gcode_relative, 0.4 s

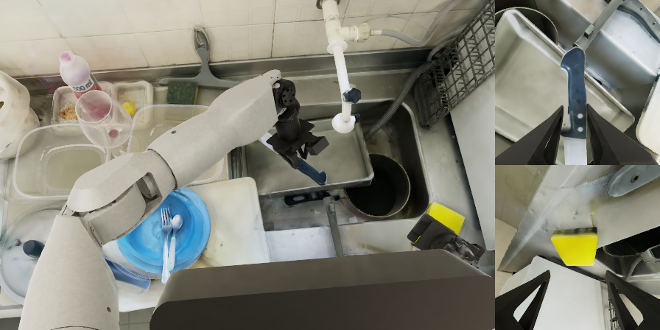R 253 -404 82, 35 -37 -86, 66 75 -6, 89. L 475 -115 20, -51 -26 -82, -62 77 14, 36. Camera 155 38 1012, 30 -2 -95, -7 -100 0

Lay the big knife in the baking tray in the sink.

T1 G91 G1 X0.0 Y0.0 Z0.0 A0.0 B0.0 C0.0 S89.1
T2 G91 G1 X34.0 Y-20.8 Z-36.9 A1.1 B7.1 C10.5 S0.0
